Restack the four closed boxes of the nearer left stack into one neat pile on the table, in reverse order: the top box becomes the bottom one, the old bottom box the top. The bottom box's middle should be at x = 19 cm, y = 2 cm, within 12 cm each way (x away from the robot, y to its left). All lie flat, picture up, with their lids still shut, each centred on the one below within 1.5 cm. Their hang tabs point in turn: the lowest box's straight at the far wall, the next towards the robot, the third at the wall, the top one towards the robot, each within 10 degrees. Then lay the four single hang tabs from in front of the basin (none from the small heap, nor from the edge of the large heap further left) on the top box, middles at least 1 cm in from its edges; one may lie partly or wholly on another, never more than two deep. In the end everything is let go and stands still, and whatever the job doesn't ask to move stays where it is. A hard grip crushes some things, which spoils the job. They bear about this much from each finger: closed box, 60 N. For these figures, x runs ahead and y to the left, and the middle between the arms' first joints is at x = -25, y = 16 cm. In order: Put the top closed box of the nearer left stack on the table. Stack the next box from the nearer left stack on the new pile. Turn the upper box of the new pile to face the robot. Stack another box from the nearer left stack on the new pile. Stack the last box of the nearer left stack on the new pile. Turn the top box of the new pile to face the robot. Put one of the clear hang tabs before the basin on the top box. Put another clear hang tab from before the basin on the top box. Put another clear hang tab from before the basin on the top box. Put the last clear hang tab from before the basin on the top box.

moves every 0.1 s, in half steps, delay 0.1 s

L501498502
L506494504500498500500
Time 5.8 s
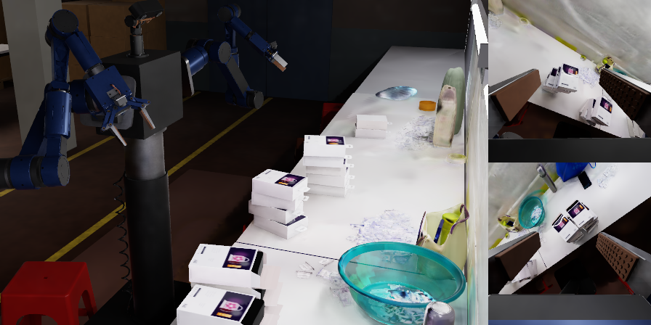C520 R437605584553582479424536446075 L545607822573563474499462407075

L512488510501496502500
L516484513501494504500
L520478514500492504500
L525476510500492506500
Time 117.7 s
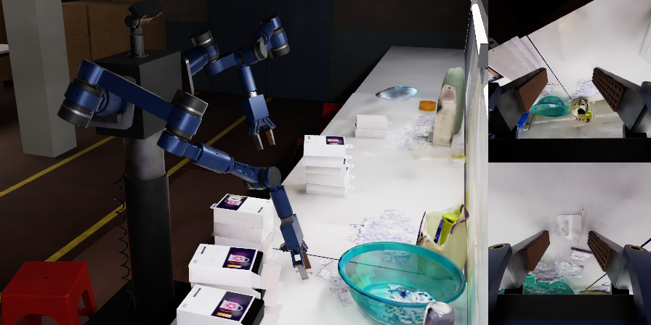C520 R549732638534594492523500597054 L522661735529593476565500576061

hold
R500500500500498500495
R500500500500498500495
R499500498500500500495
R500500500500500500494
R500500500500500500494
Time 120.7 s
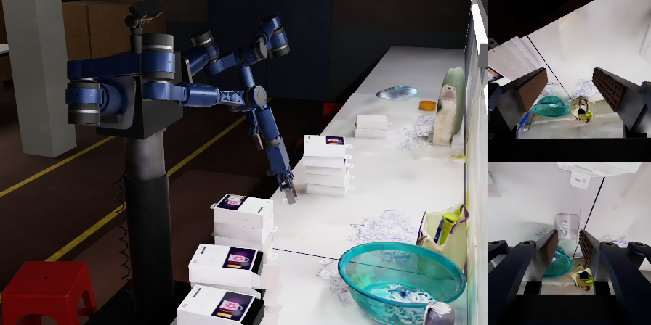C520 R533666647532595499516496599031 L522661735529593476565500576061

R463450499
R487482499
R500496500
hold
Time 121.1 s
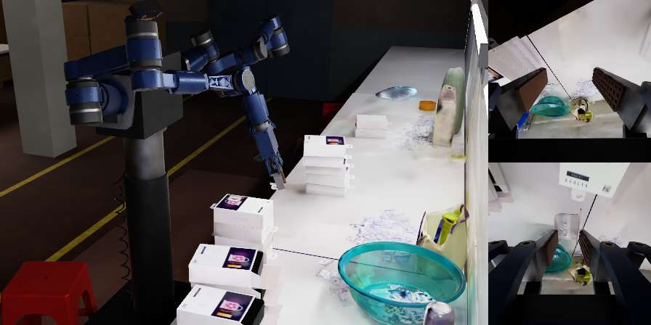C520 R529660647532595499516496599031 L522661735529593476565500576061

hold
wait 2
R484516504496498501500
R442552515492494501500
R395586534490492502500
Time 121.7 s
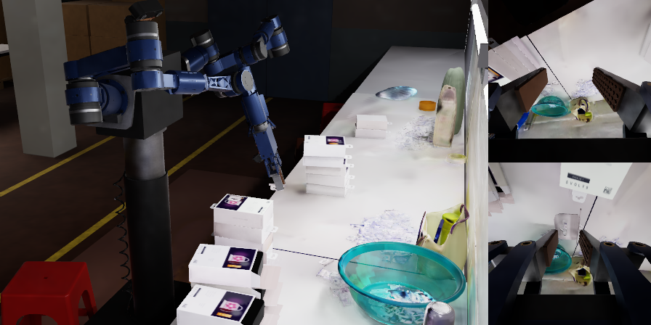C520 R524665648533594497514498599031 L522661735529593476565500576061

R362594553492488501500
R352578566497484499500
R368552564503486497500
R412526545506492498500
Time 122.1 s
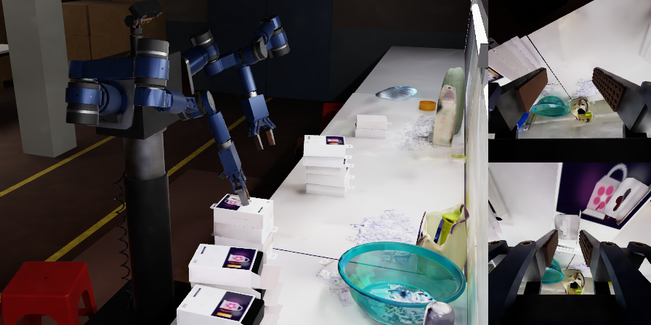C520 R495680660534594497506501600031 L522661735529593476565500576061

R463510520
R492502503
hold
hold
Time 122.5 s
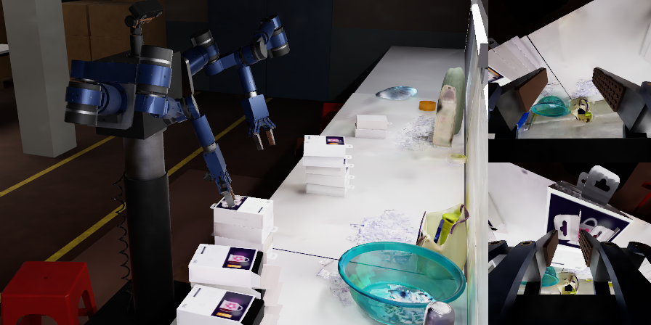C520 R491682663534594499504499600031 L522661735529593476565500576061

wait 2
R500500500500500500526
R500500500500500500526
R500500500500500500519
hold
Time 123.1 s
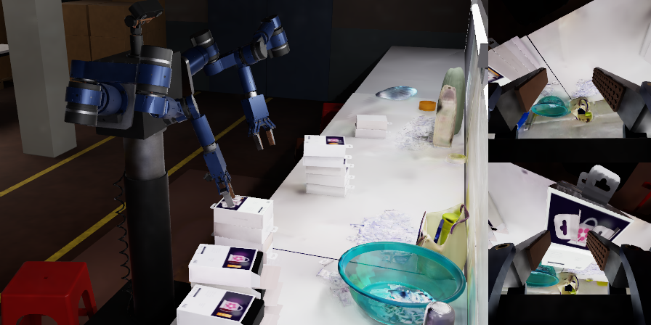C520 R491682663534594499504499600055 L522661735529593476565500576061

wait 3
R502496499
R504490499
R506482498
R508476497
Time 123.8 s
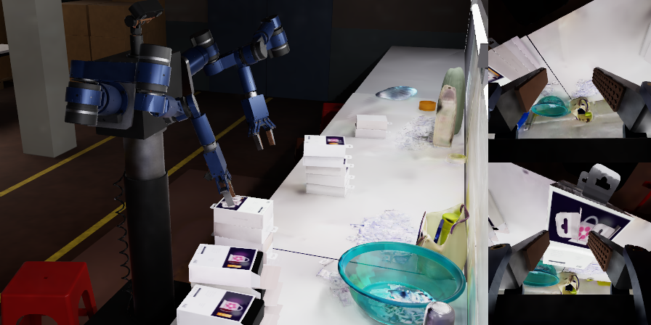C520 R491680662534594499505500600055 L522661735529593476565500576061

R509472497
R509472497
R506484500
R503496501
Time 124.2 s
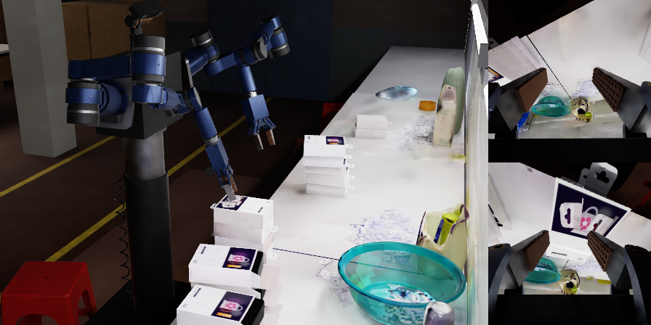C520 R493675661534594498505500600055 L522661735529593476565500576061

hold
hold
R504500499
R511504496497496503500
R523508494496494508500
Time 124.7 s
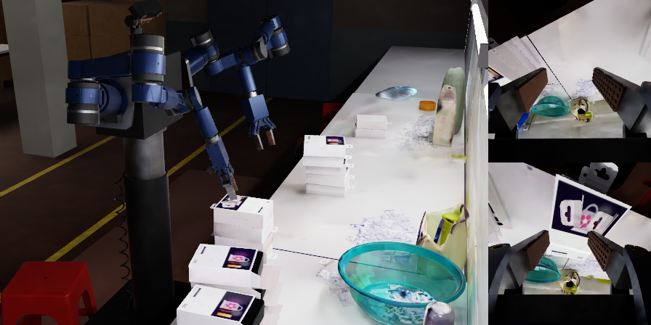C520 R494675661533594498504501600055 L522661735529593476565500576061

R532508495498492511500
R541508495499490513500
R550506496500488513500
R554502501503486514500
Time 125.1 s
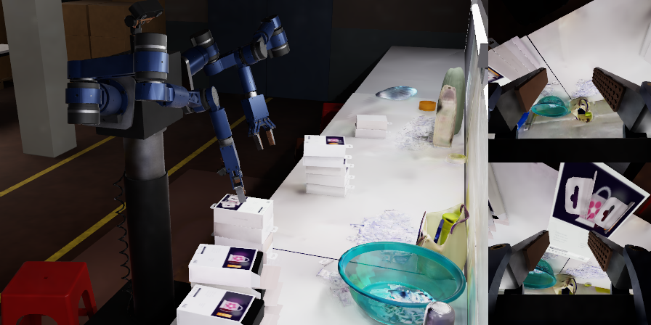C520 R502677660524597499495502600055 L522661735529593476565500576061

R555498505507486512500
R559492510510486509500
R559488510512488508500
R556484513511488507500
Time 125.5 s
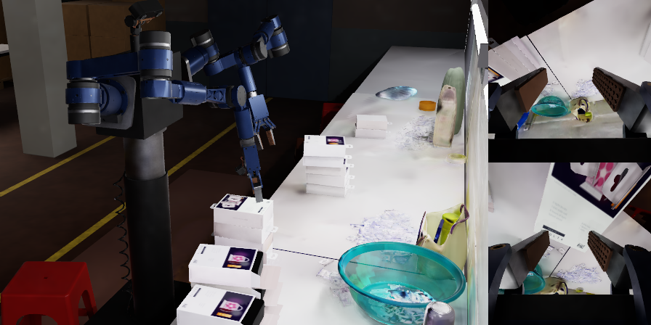C520 R514676661516598508484495599055 L522661735529593476565500576061

R552482515512488504500
R544482516511490502500
R534484511508494499500
R520490508506496498500
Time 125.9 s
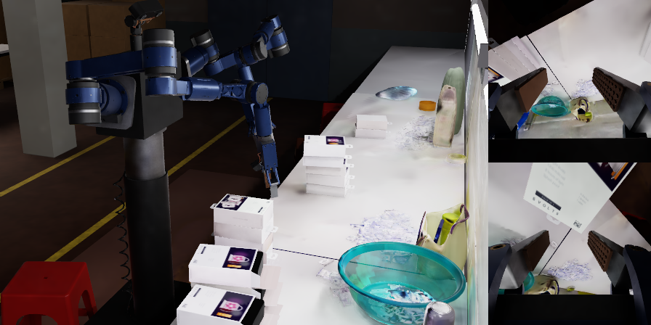C520 R523672664513598517477487596055 L522661735529593476565500576061

R507498502
hold
hold
hold
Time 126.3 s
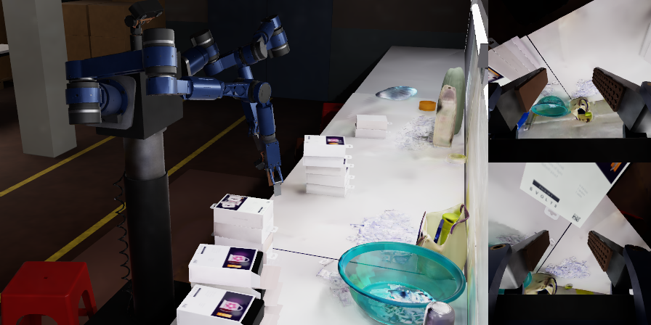C520 R524672665513597518476486596055 L522661735529593476565500576061

hold
R501502504
R505508509503496501500
R512516515506492500500
R517524522510490498500
R520532527514488497500
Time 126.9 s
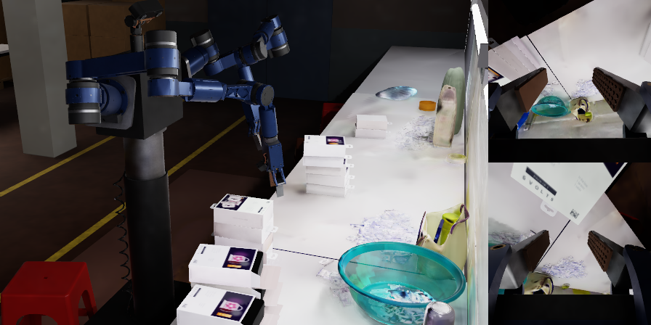C520 R527675668513596523470482594055 L522661735529593476565500576061

R528538528516486496500
R532544529515486494500
R537548531516486492500
R543552529517484489500
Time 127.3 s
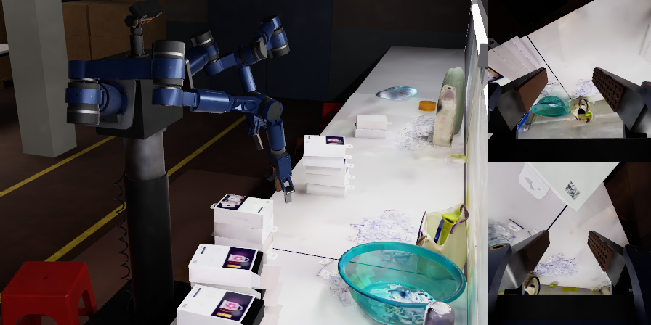C520 R535683674515592536458473587055 L522661735529593476565500576061

R547556523518486485500
R550560515517488483500
R551562507513490482500
R554564501509492479500
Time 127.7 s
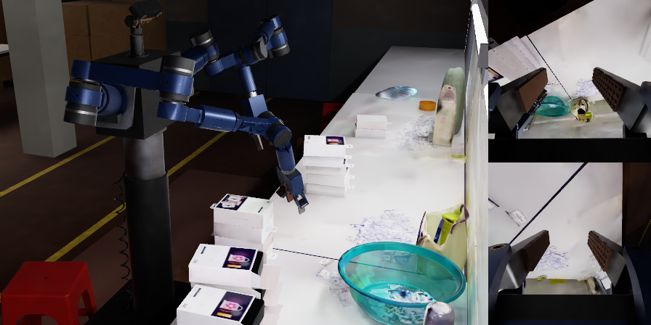C520 R546695677522585548445470578055 L522661735529593476565500576061

R553566493508492476500
R549568484504496475500
R546566474500498477500
R539566468498498477500
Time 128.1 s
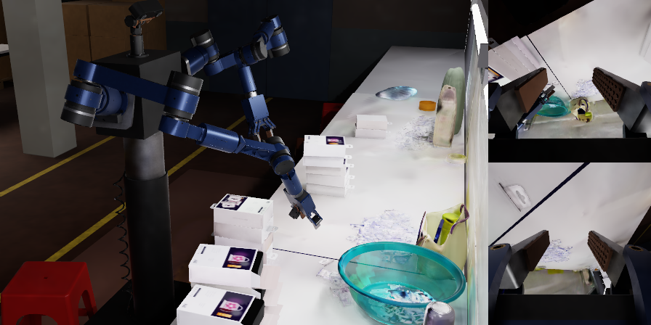C520 R558708674536577552436480574055 L522661735529593476565500576061

R536564463497500480500
R530560461493502481500
R525554463492502484500
R517546466493500486500
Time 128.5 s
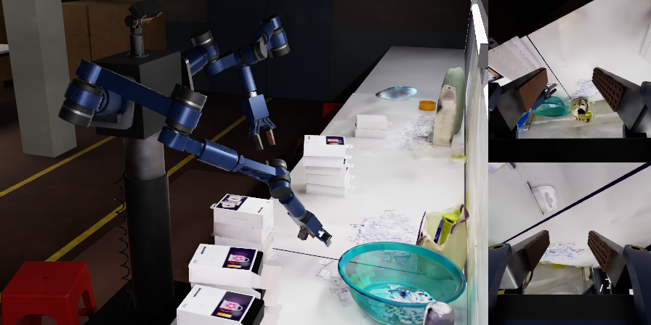C520 R566720666547573549434493575055 L522661735529593476565500576061

R512536470494502489500
R506528476495502493500
R503518486
R500508496
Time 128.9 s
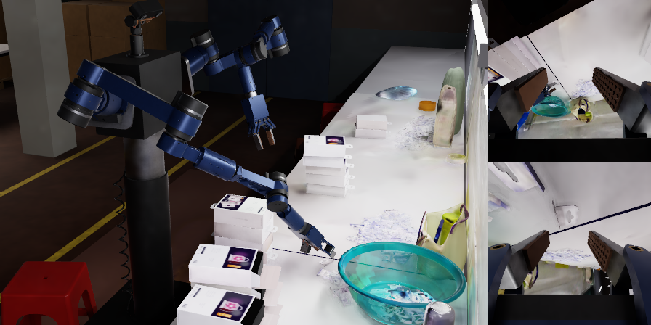C520 R568726660552572546435500576055 L522661735529593476565500576061

hold
hold
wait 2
R498504501
R498512501499498498500
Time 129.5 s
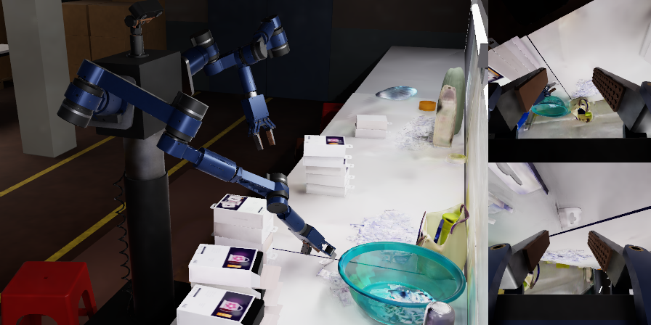C520 R568726660553572546435500576055 L522661735529593476565500576061

R496520501501498497500
R497522503503498497500
R499520503503498497500
R499512503
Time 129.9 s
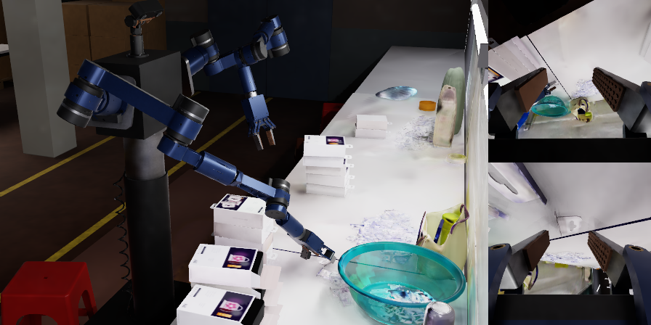C520 R568730660554570547433501574055 L522661735529593476565500576061

R501504502
hold
hold
hold
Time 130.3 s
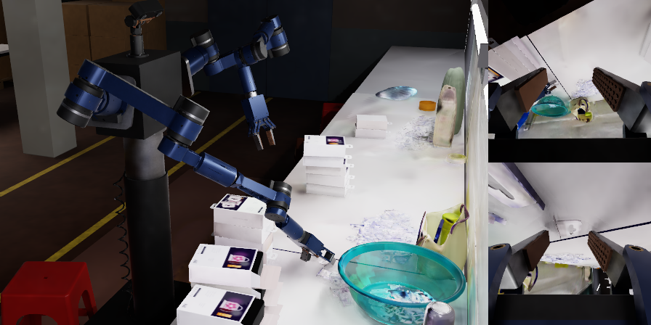C520 R568731661554570547433501575055 L522661735529593476565500576061

hold
R500500500502500499495
R500500500502500499495
R500500500500500500495
R500500500500500500494
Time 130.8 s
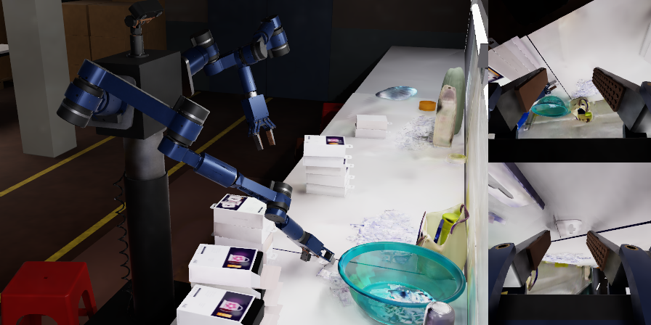C520 R568731661554569548433501574050 L522661735529593476565500576061

R500500500500500500494
R500498500500500500494
R500498500500500500494
R500500500500500500494
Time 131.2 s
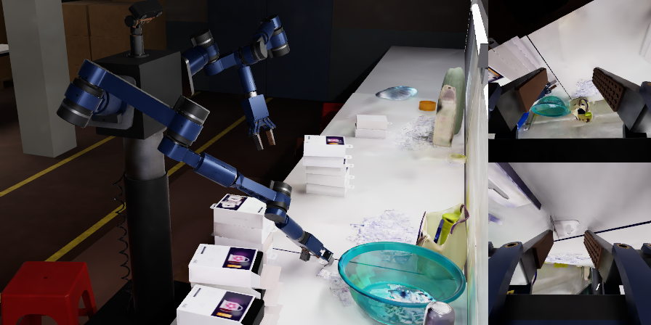C520 R567731661553569548433500574043 L522661735529593476565500576061

R500500500500500500494
R500498500500500500494
R500498500500500500494
R500500500500500500494
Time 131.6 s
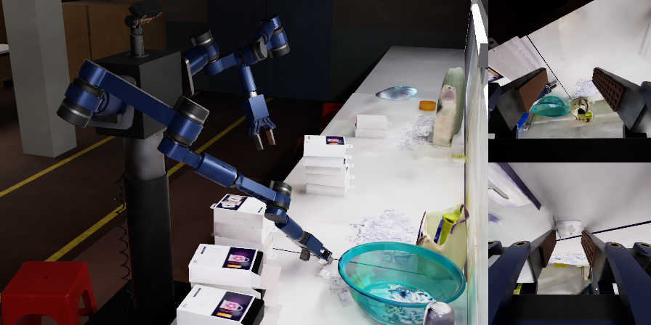C520 R567731661553570548433500574034 L522661735529593476565500576061

R500498500500500500494
R500498500500500500494
R500500500500500500494
R500500500500500500495
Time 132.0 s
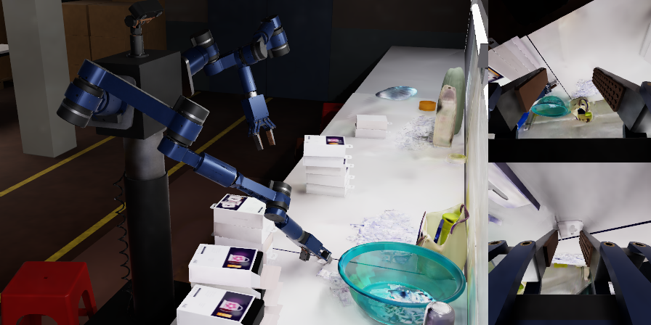C520 R567731661553570548433500574031 L522661735529593476565500576061

R500500500500500500495
R500500500500500500507
R498492501
R496470500502494499500
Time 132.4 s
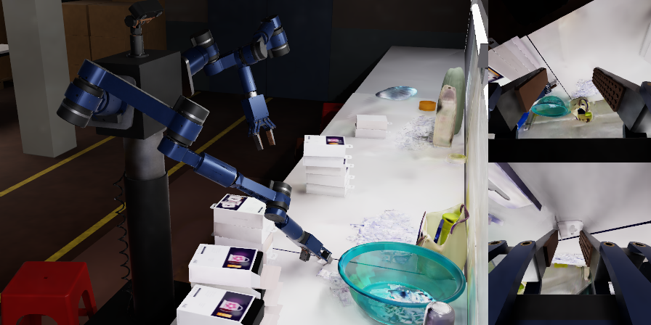C520 R567731662553570548433499574031 L522661735529593476565500576061

R492440496502486499500
R485414495502480499500
R472394493504476499500
R457378488503474497500
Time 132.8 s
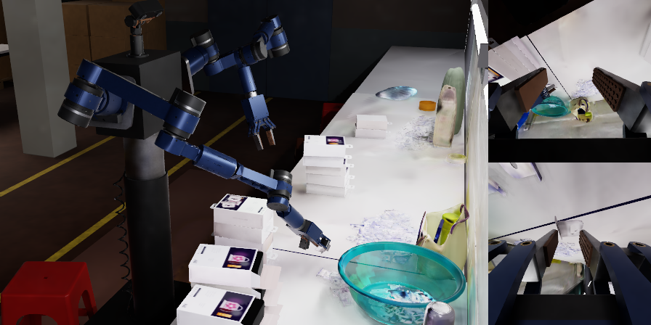C520 R563714662546568557423498564031 L522661735529593476565500576061

R440372488501472497500
R425374487499472498500
R417382488499474498500
R412396488497476499500
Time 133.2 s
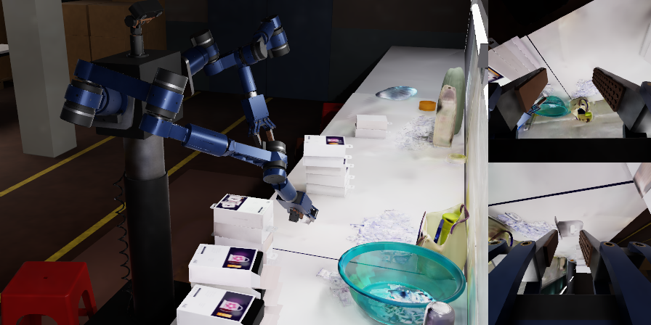C520 R546688662533567566411499546031 L522661735529593476565500576061

R419416489497480499500
R437438491497484499500
R462464495500492500500
R487486499
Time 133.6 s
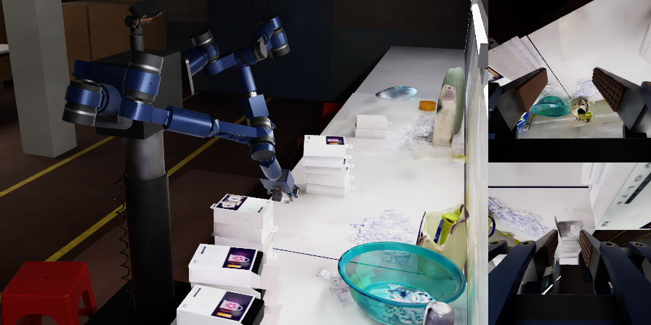C520 R533675660525568569406499535031 L522661735529593476565500576061

hold
hold
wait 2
R461514521497486499500
R384540562496464500500
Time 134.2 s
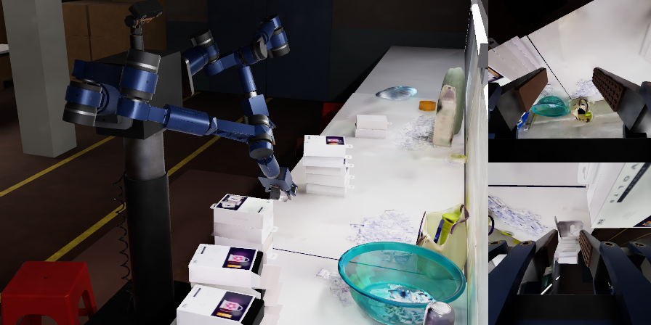C520 R529675662523568569405500531031 L522661735529593476565500576061

R369542568497460499500
R433520533500480500500
R487504505
hold
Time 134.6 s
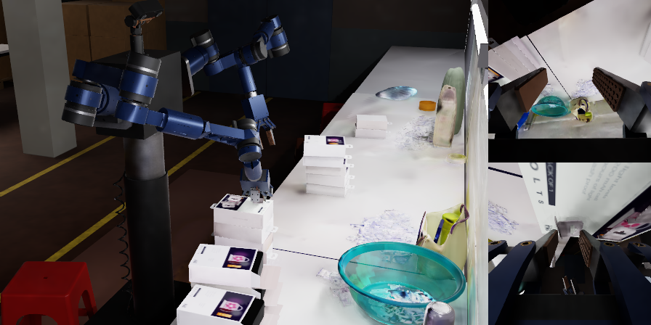C520 R512681671510569571401501514031 L522661735529593476565500576061

hold
hold
R500500500500500500526
R500500500500502500526
R501500502500500500519
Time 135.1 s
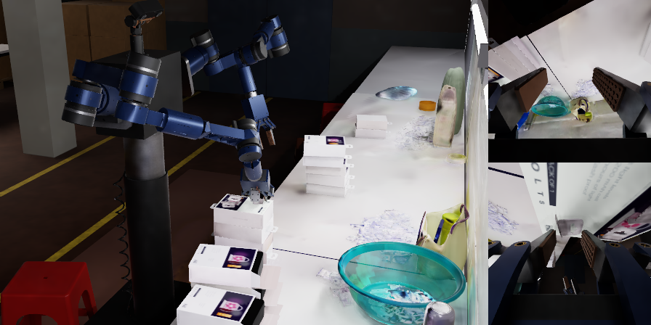C520 R512681671510569571401500514052 L522661735529593476565500576061

hold
hold
hold
hold
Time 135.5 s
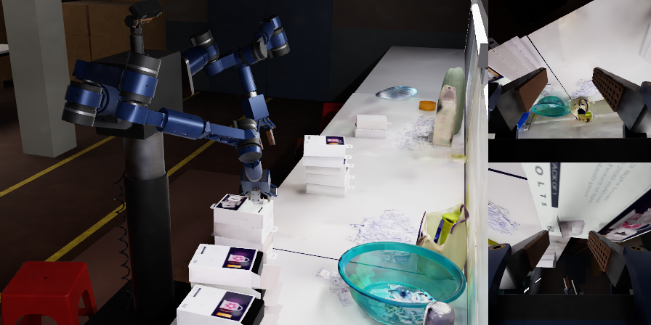C520 R513681670511569571401501514055 L522661735529593476565500576061

R502494499
R502490499
R504482499
R508476497
R509474497
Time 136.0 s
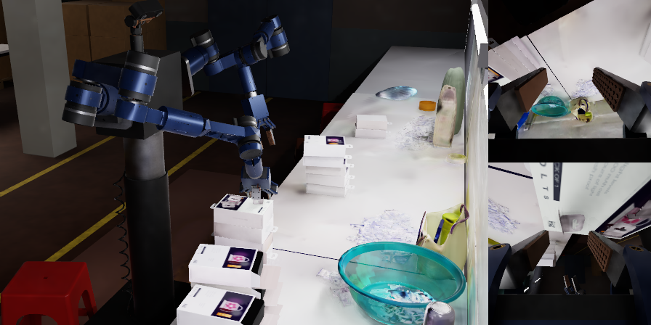C520 R513677670510569571401501514055 L522661735529593476565500576061

R508474497
R504484499
R502496499
hold
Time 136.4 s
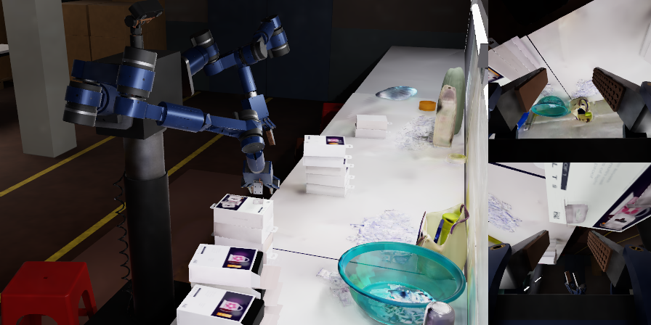C520 R514674670511569571401501514055 L522661735529593476565500576061

hold
R502500499498502501500
R504502499497504503500
R507504495495506508500
R512506491492510512500
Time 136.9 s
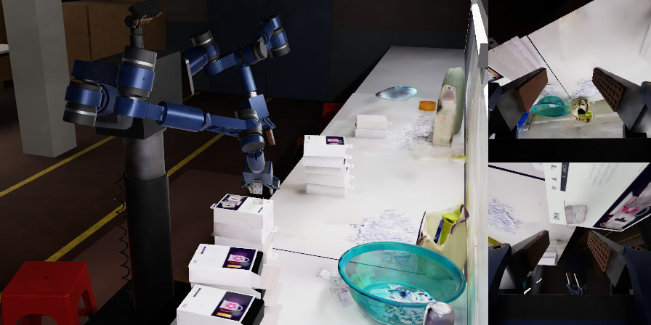C520 R515675669510571570402497517055 L522661735529593476565500576061

R517508489488512513500
R521508488486516514500
R525506487484520514500
R528506483482522515500
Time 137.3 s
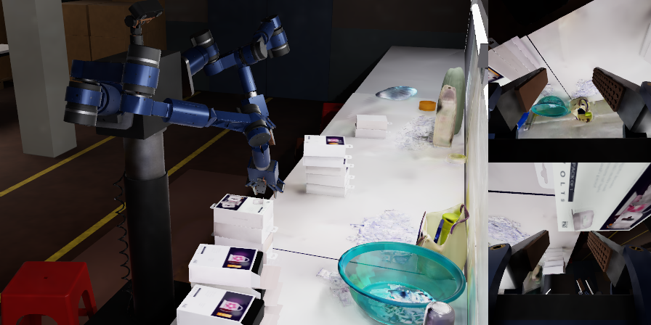C520 R519676666510579561405489530055 L522661735529593476565500576061

R534502481481524513500
R538500482483526511500
R540498481482528509500
R539494479483528506500
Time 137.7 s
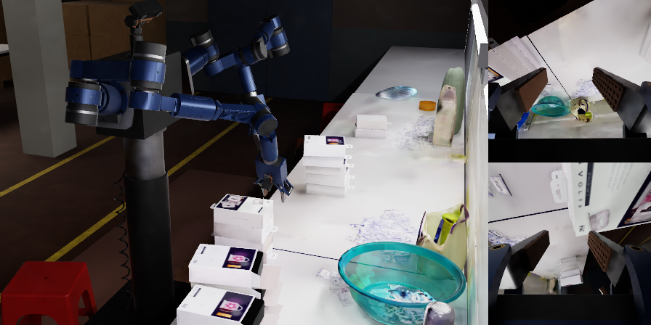C520 R527677662513587547415485551055 L522661735529593476565500576061

R540490481485526506500
R538488482486526503500
R533488486487524500500
R527490488490520502500
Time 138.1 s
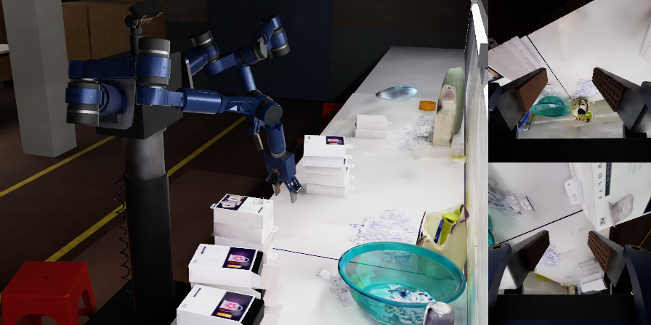C520 R534675657518592535427488568055 L522661735529593476565500576061

R523490492494514500500
R513494495497508499500
R506498498
hold
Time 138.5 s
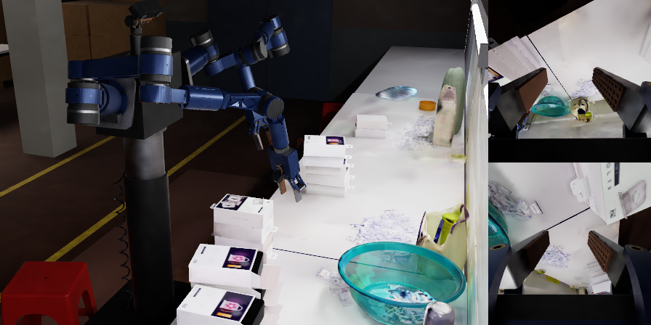C520 R537674656520593531432490573055 L522661735529593476565500576061

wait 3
R502502499
R508510493497506499500
R518522485496512500500
R524534478494518500500
R531542474491522499500
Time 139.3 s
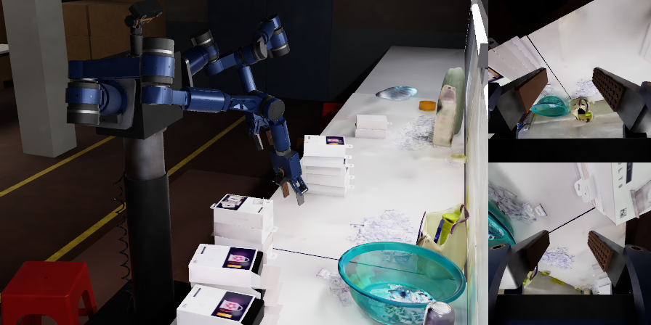C520 R540678653523594526439493579055 L522661735529593476565500576061

R536550472491524499500
R538558469492528496500
R539562466492530495500
R539564466492532495500
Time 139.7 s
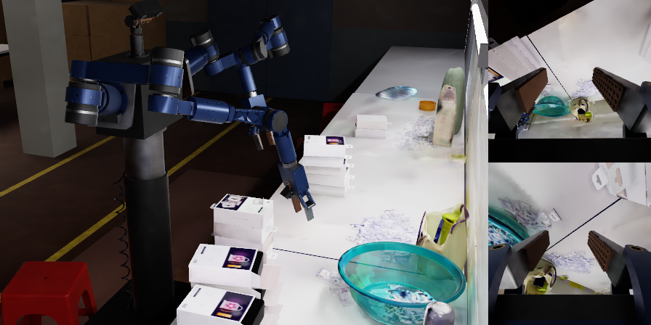C520 R549689645530594514457500590055 L522661735529593476565500576061

R538566471493532492500
R535566474494532489500
R532566477496532489500
R530564483496530489500
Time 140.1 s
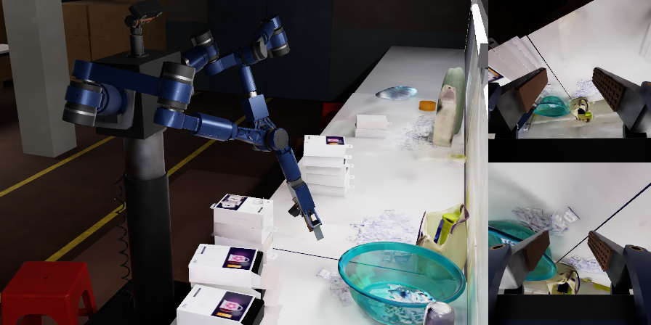C520 R558702639539592501483506598055 L522661735529593476565500576061

R526562488498528488500
R520560497499526485500
R515556501501524487500
R511552507503520486500
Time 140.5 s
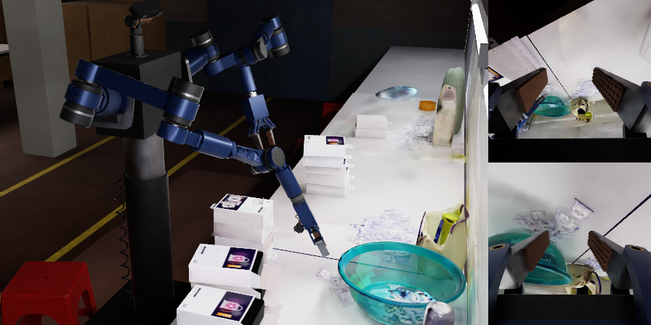C520 R563714637548587491504507600055 L522661735529593476565500576061

R508548510503518486500
R504544511503516490500
R501538515503514490500
R500532517505510490500
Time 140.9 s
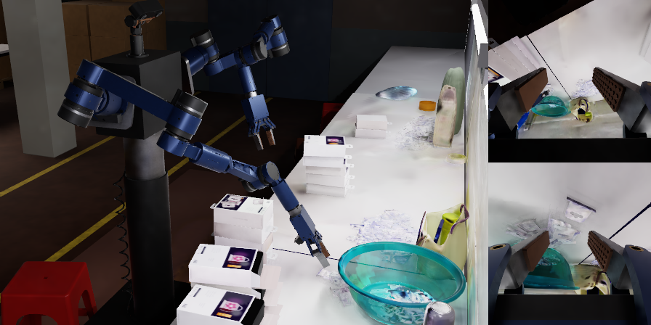C520 R565723638555583487518504598055 L522661735529593476565500576061

R499528513504508494500
R499518509503506497500
R499510509
R499504503
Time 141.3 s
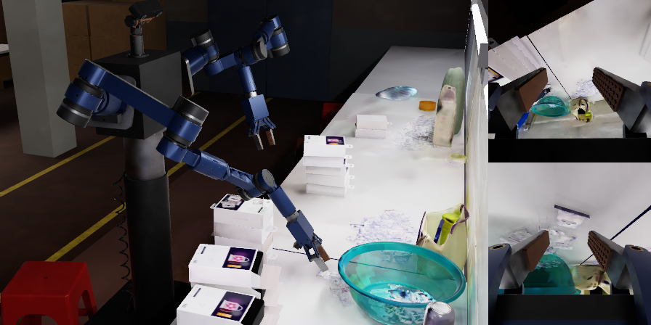C520 R565726641557581486522501597055 L522661735529593476565500576061

hold
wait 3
R500512500
R501530502501502497500
R500534504
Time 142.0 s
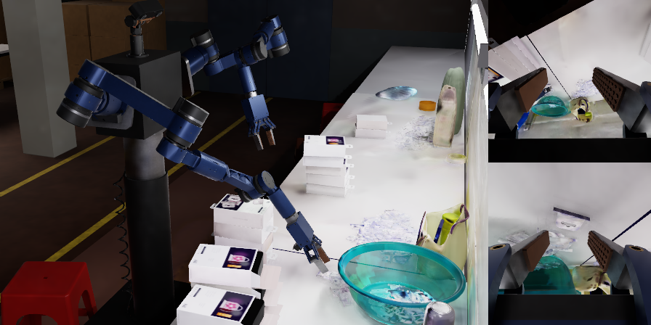C520 R565729641558581486523500597055 L522661735529593476565500576061

R497520503
R498504501
hold
hold
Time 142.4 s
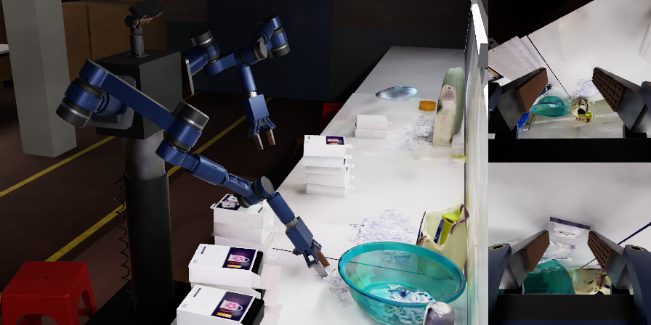C520 R565732641558581487523500597055 L522661735529593476565500576061

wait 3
R500500500500500500495
R500500500500500500495
R500500500500500500495
R500500500500500500494
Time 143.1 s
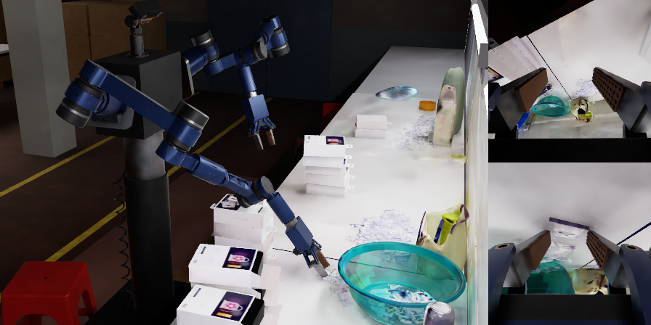C520 R565732641558581487523500597050 L522661735529593476565500576061

R500500500500500500494
R500498500500500500494
R500498500500500500494
R501498502500500500494
